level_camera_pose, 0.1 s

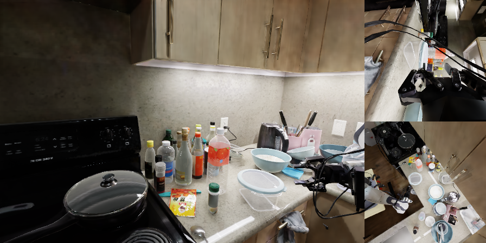R 461 340 649, -94 20 27, -20 -98 3, 66. Camera 490, 0 20 98, 100 -2 0
R615585412406520527480402503066

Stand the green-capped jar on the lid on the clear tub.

R608572409413544521457410510066
